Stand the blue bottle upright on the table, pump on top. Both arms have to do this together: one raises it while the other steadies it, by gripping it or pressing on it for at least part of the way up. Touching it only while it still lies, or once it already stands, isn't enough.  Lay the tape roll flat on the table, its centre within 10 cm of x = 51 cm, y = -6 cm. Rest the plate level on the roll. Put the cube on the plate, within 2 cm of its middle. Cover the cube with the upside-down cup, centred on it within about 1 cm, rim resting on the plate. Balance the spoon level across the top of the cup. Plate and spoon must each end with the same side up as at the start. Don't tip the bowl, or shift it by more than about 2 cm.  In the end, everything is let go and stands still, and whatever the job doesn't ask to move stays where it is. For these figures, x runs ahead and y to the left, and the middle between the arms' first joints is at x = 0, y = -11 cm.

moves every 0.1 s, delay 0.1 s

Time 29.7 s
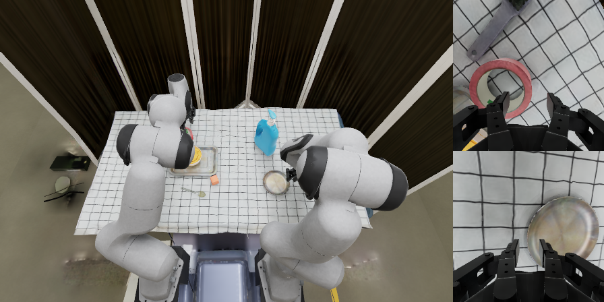C559 R582770372478597499403478497028e570619305 L448762447500600499561501579050e453647341

R499499499 L500524500
R500499499 L500532502
R500499499 L500531504
R500499499 L500527507
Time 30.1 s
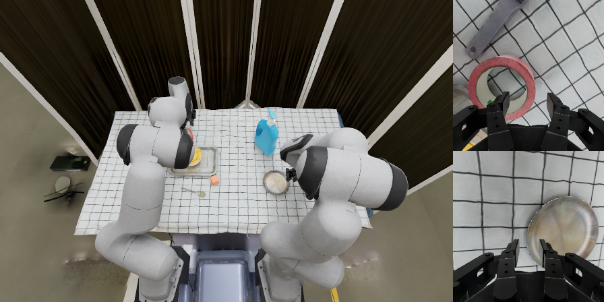C559 R582770372478597499403478496028e570619305 L449766445500600498561501579050e452647341

R500499499 L500519508
R500499499 L500512509
R500499499 L500508510
R500499498 L500506510
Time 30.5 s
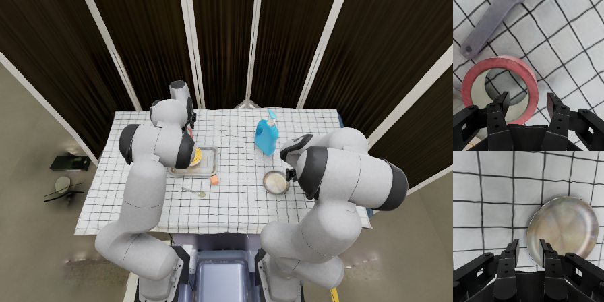C559 R582770372478597499403478497028e570619305 L448770445500600498561502579050e453649343

L500506510
L501506509
L501506507501500500460
L501505506501501500460
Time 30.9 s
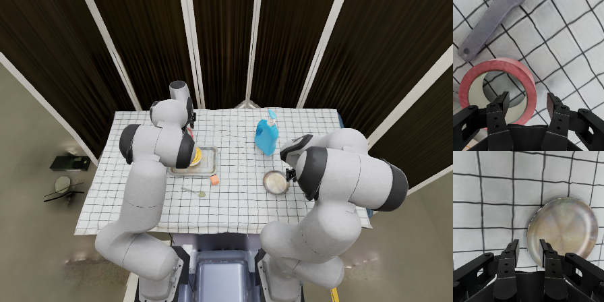C559 R582770372478598499403478497028e569619304 L448771446500600499561501579050e453650343

L500503504500501500460
L500500502500501500465
L499498500500501500480
L499498498500501500487
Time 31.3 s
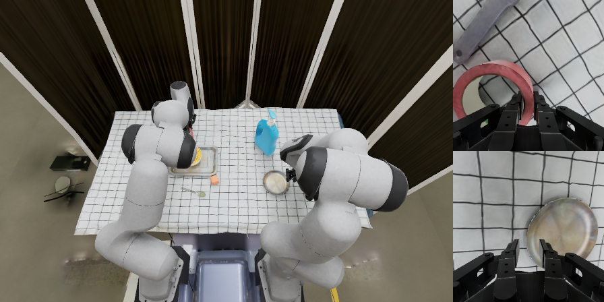C559 R582770371478598499403478497028e569619304 L449772448500600500561500579014e453652344

L499498498500501500487
L499498498500500500487
L500498498
L501498498
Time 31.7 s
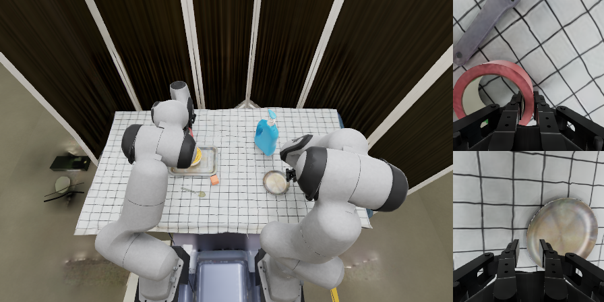C559 R582770371478598499403478497028e569619304 L448772448500600500562500579014e453652344

L501498497
L501498497
L501495497
L501491497
L501477497
L501464497
L501445496
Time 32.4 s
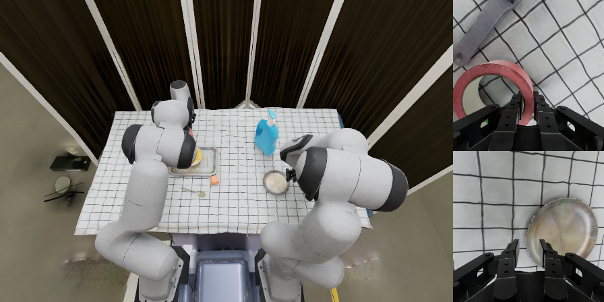C559 R582770371478598499403478497028e569619304 L448771448499600501562500579014e453651343

L501430494
L510432491
L518439487
L529464484498500503490
